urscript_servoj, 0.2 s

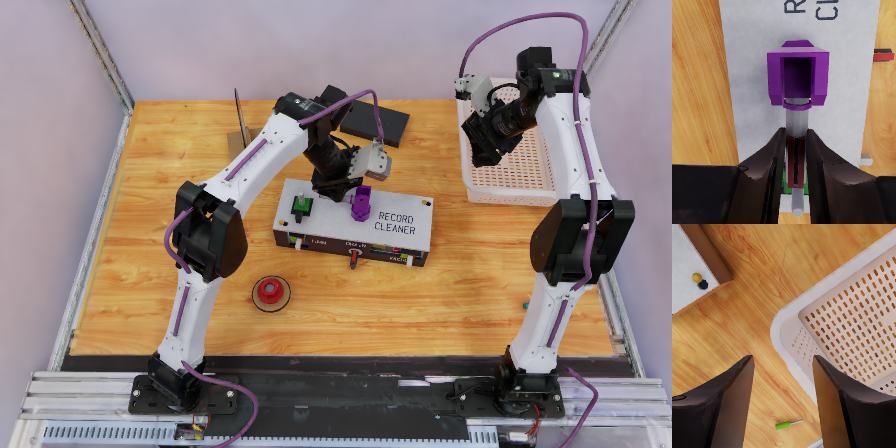R joints -1 115 118 -73 -23 -49, 439 -270 205, 32 39 -86, 78 -62 0, 44. L joints -32 128 125 -74 28 65, 374 13 147, -8 -49 -87, -98 18 -1, 16. Camera -171 17 974, 50 1 -87, 1 -100 0
servoj([-0.0173, 2.0138, 2.0657, -1.2688, -0.4100, -0.8484]) # right
rq_move(121) # right
servoj([-0.5609, 2.2389, 2.1870, -1.2919, 0.4801, 1.1398]) # left
rq_move(208) # left

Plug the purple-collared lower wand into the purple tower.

rq_move(119) # right
servoj([-0.5669, 2.2447, 2.1948, -1.3029, 0.4773, 1.1254]) # left
rq_move(255) # left
